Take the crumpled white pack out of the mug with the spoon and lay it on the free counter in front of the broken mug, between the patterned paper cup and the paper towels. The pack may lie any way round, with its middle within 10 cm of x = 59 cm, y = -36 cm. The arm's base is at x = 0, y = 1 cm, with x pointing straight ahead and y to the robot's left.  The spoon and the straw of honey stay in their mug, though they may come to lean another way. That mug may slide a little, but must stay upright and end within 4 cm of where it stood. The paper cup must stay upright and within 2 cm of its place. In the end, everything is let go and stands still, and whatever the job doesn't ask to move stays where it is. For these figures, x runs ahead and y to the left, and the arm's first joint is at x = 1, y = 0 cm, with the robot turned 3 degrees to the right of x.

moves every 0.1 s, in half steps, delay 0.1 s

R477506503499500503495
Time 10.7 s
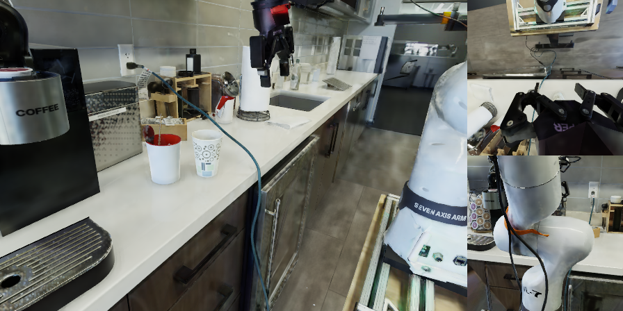C523 R527524412519598508445517418088e623439360

R457514505499502503495
R430522508498502505487
R409528510497504508491
R402526509496506506494
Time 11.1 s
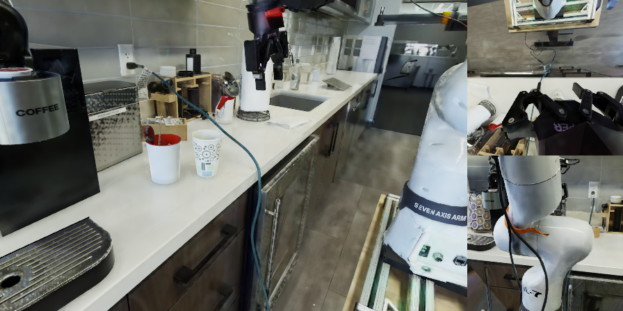C523 R522526413517598509445516418077e620439362

R397528508494508507491
R393526508494508507491
R396524506492508508493
R395524507492508508491
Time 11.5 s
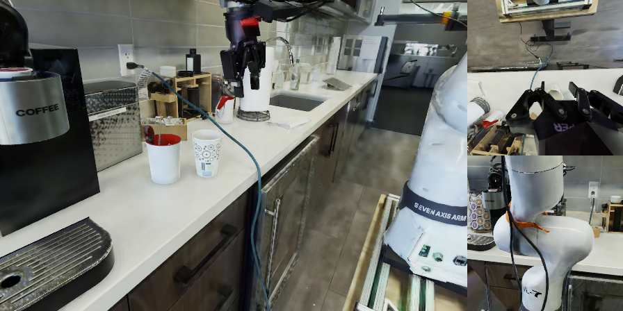C523 R509531415513599507444514419064e610437368

R393526508493508509490
R397524508495508509494
R395526507493508509491
R395526507493508509491
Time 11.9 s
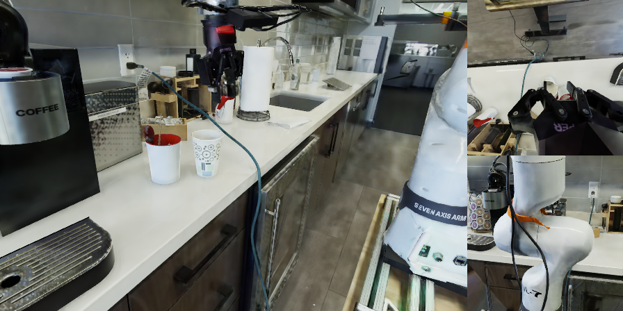C523 R496535416509599506442510419054e599437374

R397524508494508507493
R395526509494508507491
R396526511494506507491
R401524511495506509494
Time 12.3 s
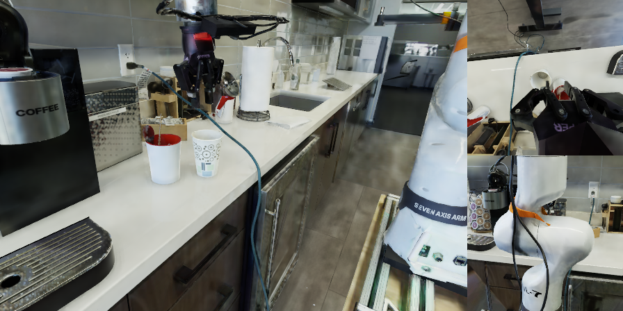C523 R483539417506600503440506420039e589439380

R424518510496506506500
R432514509498506505490
R440510508497506503490
R444506506500504504493
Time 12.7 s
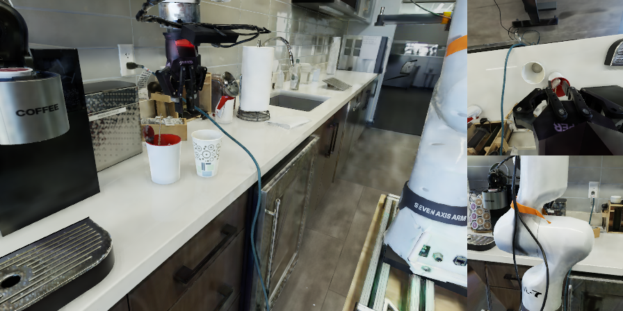C523 R473543418503600501438502421030e582441385

R450506506
R457506505
R464506507501504502500
R466504508
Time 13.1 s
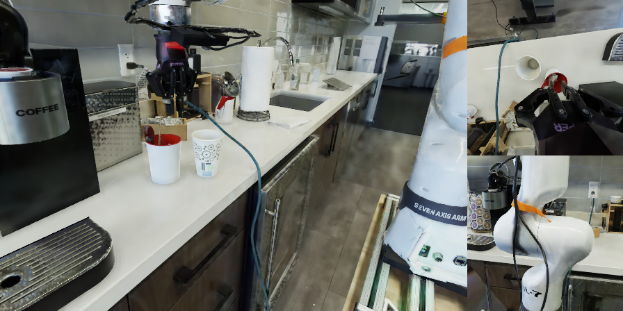C523 R467544419501600500438501422026e577443387

R468504507
R468504507501504502500
R472504505
R476502506
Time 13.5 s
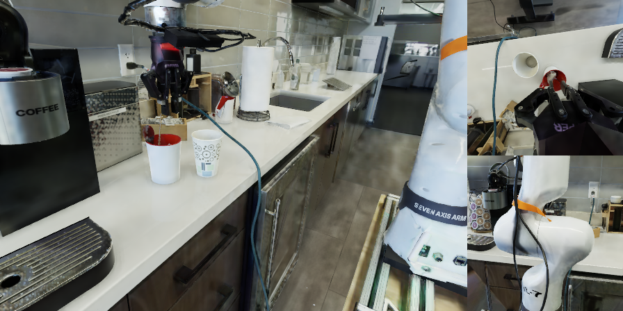C523 R464545419501600500437500422026e575444388

R483500505
R486498504
R488498503
R490498502
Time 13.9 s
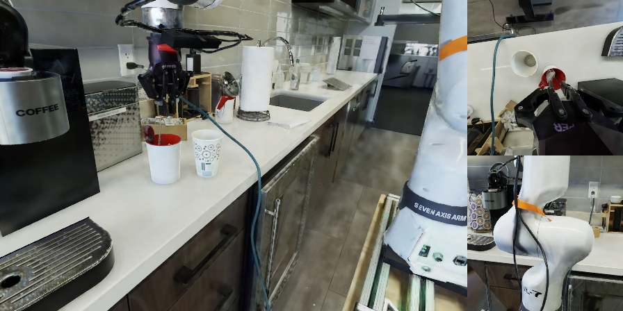C523 R463545419500600499437500422026e574445389

R492498501
R494500502
hold
hold
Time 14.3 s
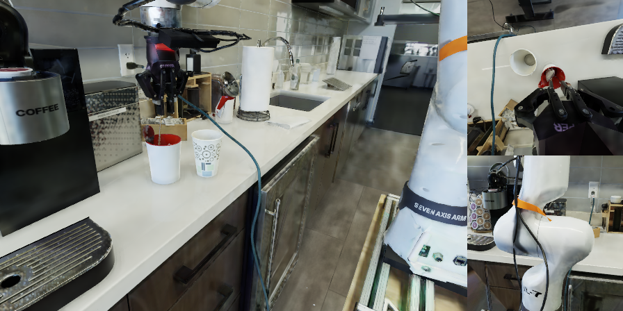C523 R462545419500600500436500423026e573445389

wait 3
R504510498
R505522496
R505552496
R505578496
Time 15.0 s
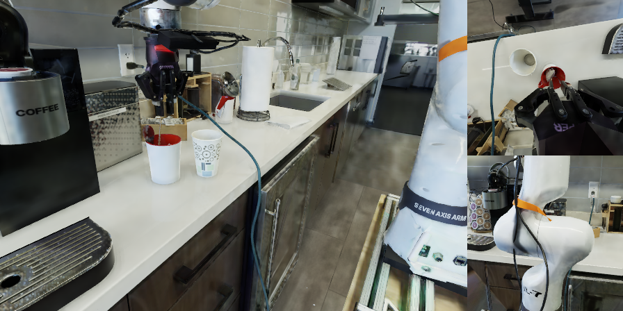C523 R462546420500600500436500423026e572446390

R505568496
R507578495
R509582496501502502500
R509562496
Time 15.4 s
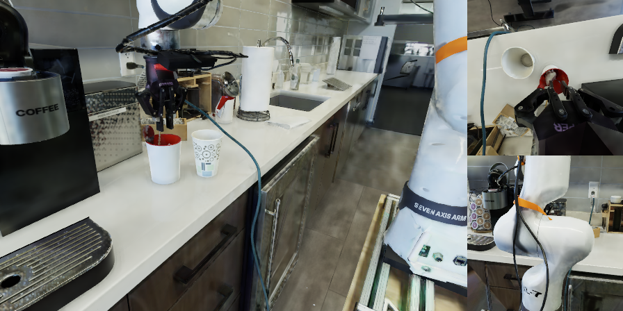C523 R461556419500600500436500423026e569448392

R512558497
R510552498
R511544500
R511540500
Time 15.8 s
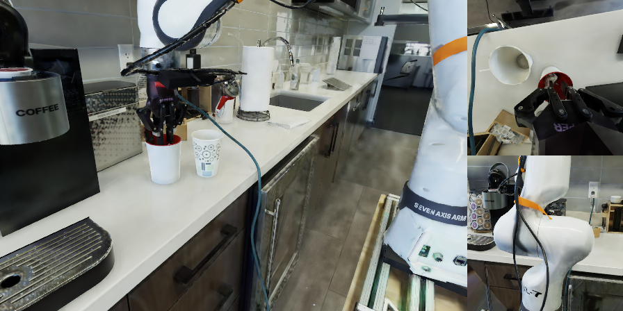C523 R461565419500600499436500423026e566450393

R513530499
R513522501
R515516500
R516514498
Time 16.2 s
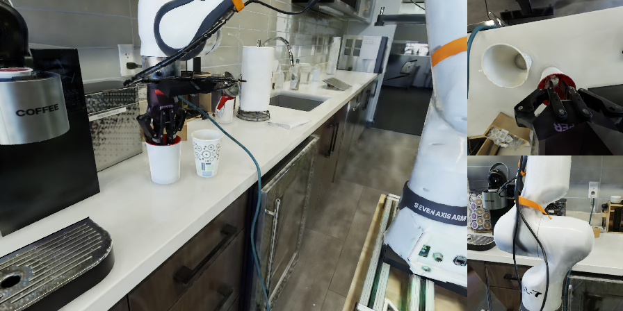C523 R461569419500600500436500423026e565451394

R516514498
R518514497
R518514497
R520512496
R520512496500500500474
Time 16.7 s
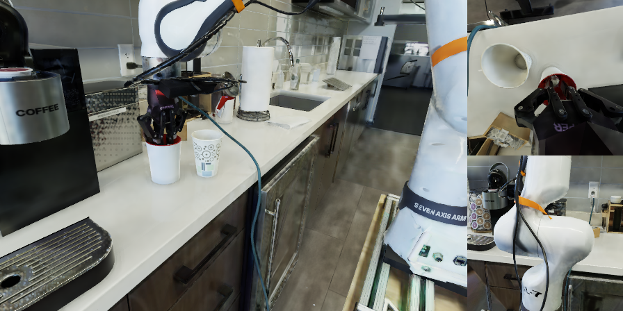C523 R461569419500600500436500423026e565451394

R520512496500500500474
R520502496500500500478
R519492494500500500485
R521470493500500500485
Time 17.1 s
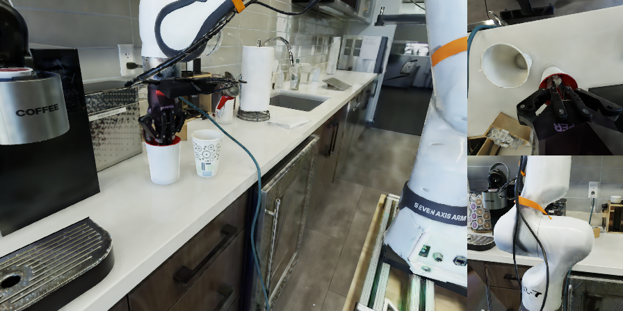C523 R461569420500600500436500423015e565451394

R524448494500500500485
R526422494
R527400493
R527384491
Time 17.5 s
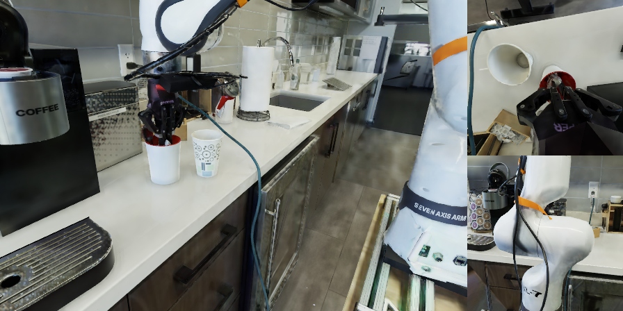C523 R461564420499600501436500423015e567449393

R524374490
R520362490
R515356489495498498490
R512358488495496498490
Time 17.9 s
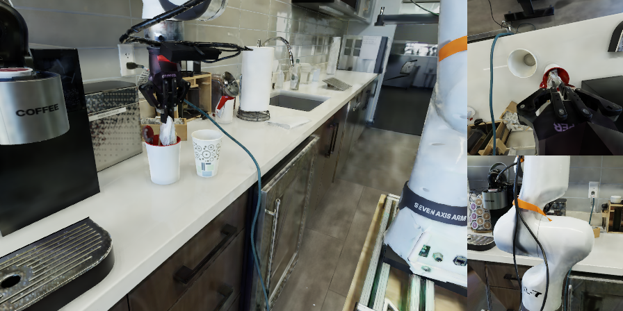C523 R463548420499600503434501425015e574445389

R510362487495496498490
R510402487493494499490
R508442488493494499490
R508474488492494497490
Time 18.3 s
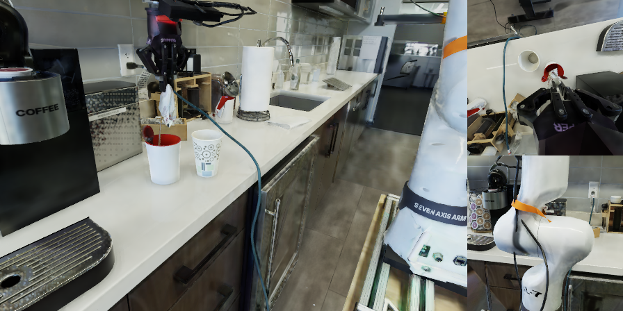C523 R463530420498600503434501425015e578443386

R509490490492494497490
R508492488492496497490
R506492489493496499490
R503492492495496498490
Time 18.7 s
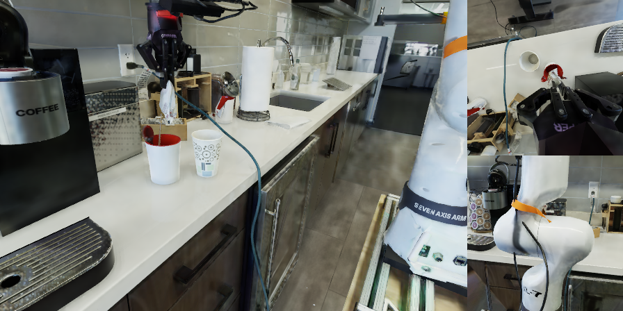C523 R464529419499600502435501424015e578443386

R503492497
R502494499
hold
hold
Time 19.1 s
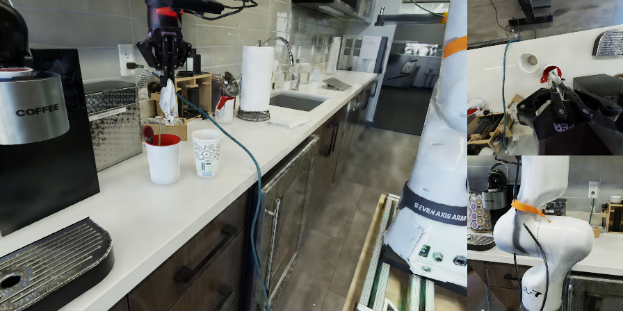C523 R464528418500600500436500423015e578443386

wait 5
R512502519504498498490
R522502536507498497490
R538502560512496493490
R550502579520494490490
R551502574520494490490
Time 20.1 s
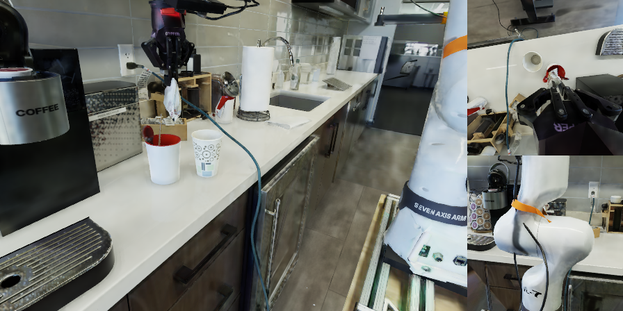C523 R466528423502600502437502423015e579443387

R556504576521492489490
R560504577521492489490
R566506581523490488490
R555504559518492492490
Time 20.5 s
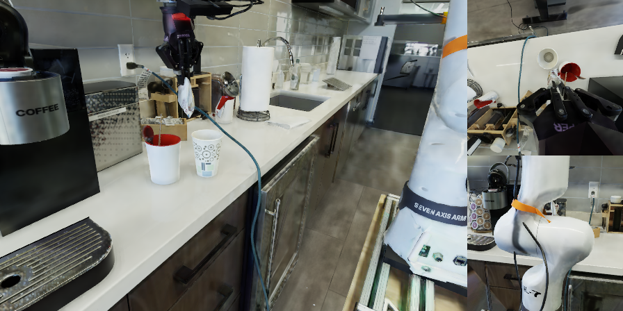C523 R472529435507599510439512421014e579443388

R555504559518492492490
R557504563521492493490
R562508576525490492490
R550506557519492494490
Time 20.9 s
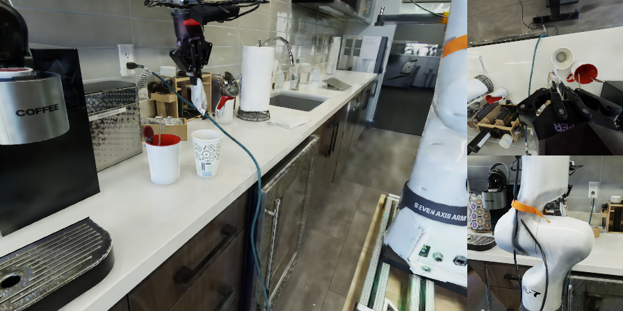C523 R479530445512598517442521421014e580442388

R549510560520492496490
R549510564522490495490
R553514575524488494490
R543510556520490496490
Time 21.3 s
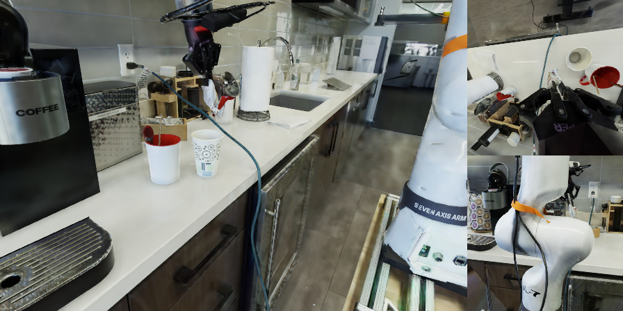C523 R486532454516596525446529421014e581442389

R544512558520490496490
R545514561522488495490
R552518572524488494490
R539514553518490497490
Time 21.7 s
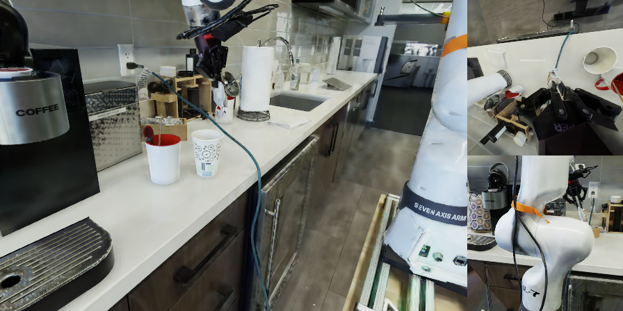C523 R492534464520593532449538423014e582442390

R540516555518488497490
R542518558520488496490
R546522569522486495490
R537518552518488497490
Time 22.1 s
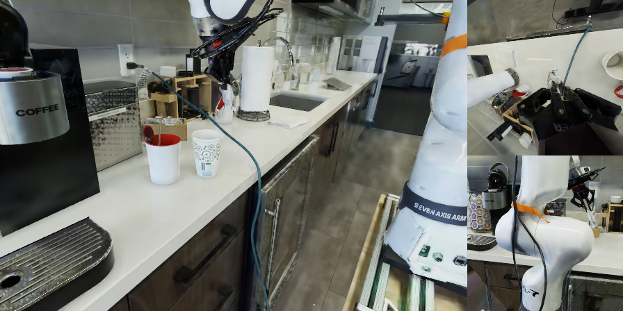C523 R498537474523589540453546424014e583442391

R537524552518488497490
R536528554519488494490
R540534564521486493490
R526530548516490498490
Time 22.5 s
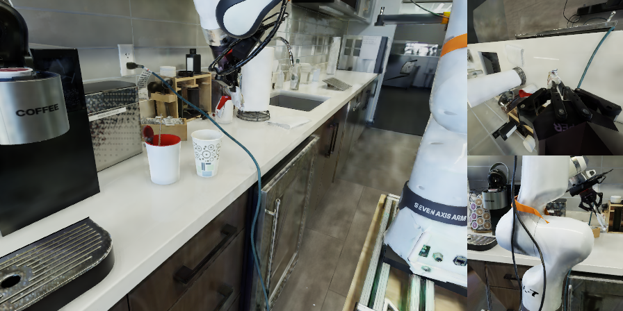C523 R505540483525584547459554426014e583442392

R525536550516490498490
R527540554519490499490
R531544563523490497490
R523538545517492499490
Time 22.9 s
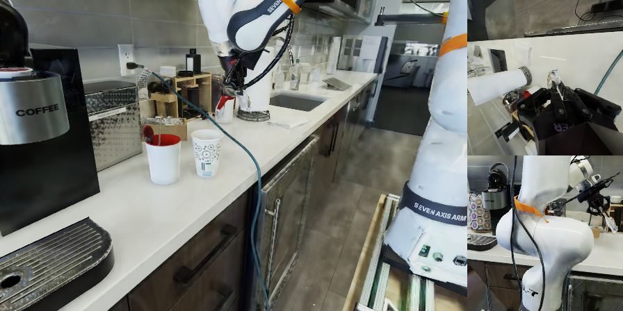C523 R511544492527579554464561429014e583443394

R522544543516490498490
R521548545516490498490
R525556555520488496490
R516546539515490500490
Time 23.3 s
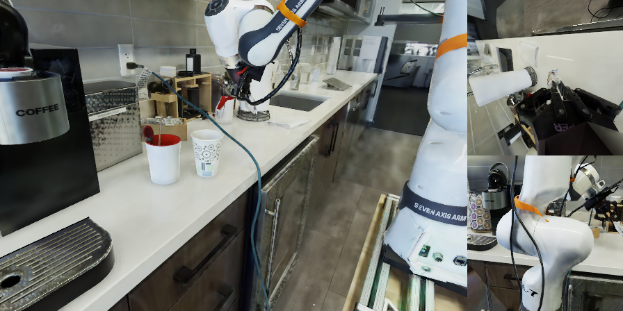C523 R517549500530573561469568433014e581444398

R516554539515490500490
R514560540516488498490
R519568544518486497490
R520582544514488498490
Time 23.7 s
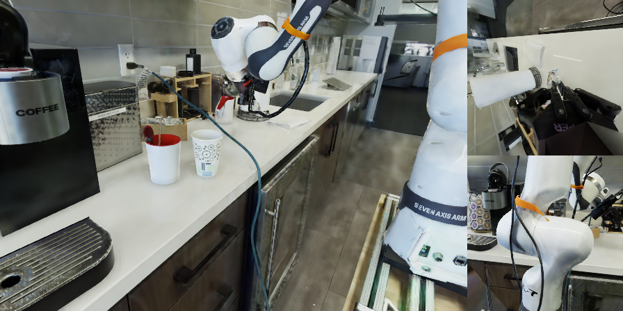C523 R522555509531567568474575438013e578447402

R519592540511490500490
R507576527507492501490
R498568520504492505490
R489562520503492507490
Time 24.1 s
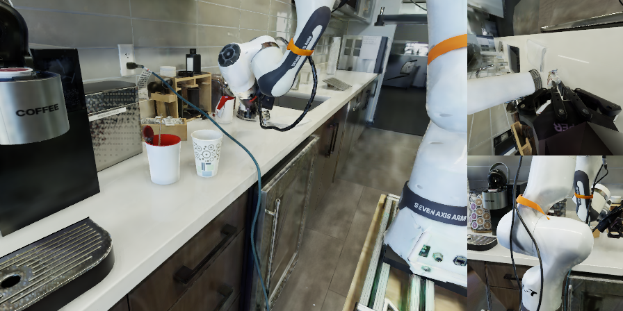C523 R527567515532562572479579442013e575451408

R485554515501492508490
R486550512500492506490
R483540507500494506490
R480532504500494506490
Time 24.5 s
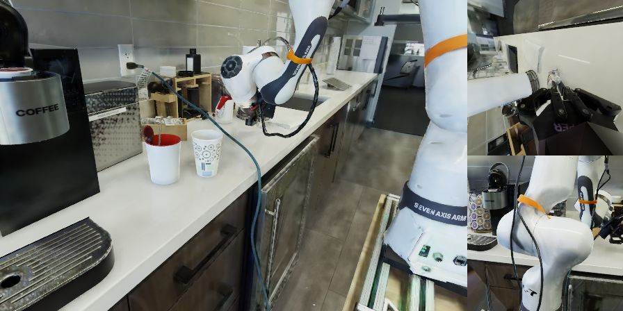C523 R529573517532561572479579443013e572454411

R478522500501494508530
R478516498501492508530
R480516498500492506528
R481514495499492507520
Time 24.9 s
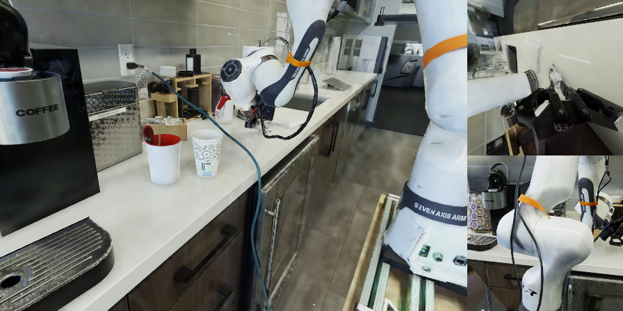C523 R529575518532561573479579443027e571455412

R481512495499494507511
R481512495499494507500
R486510497500494506500
R492506497
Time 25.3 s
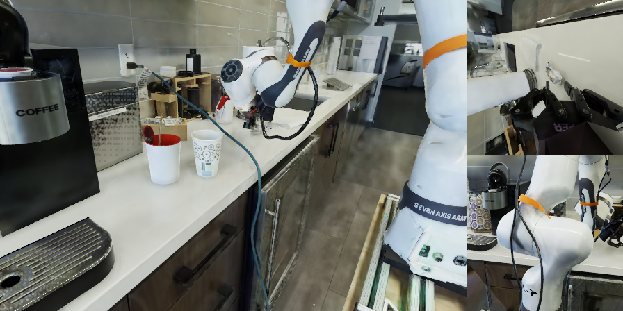C523 R527576518529562573478579442043e571456412

R497504497
hold
R500498496
R500498496
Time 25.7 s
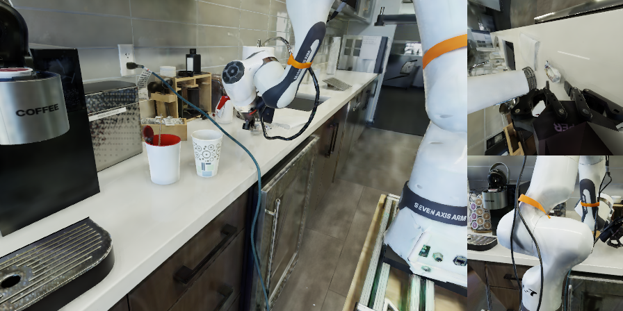C523 R526577518527562574478579442043e571456413

R501498497
R498486486
R494472476
R502448462499502498514
R511424450499502498514
R544402434499504498531
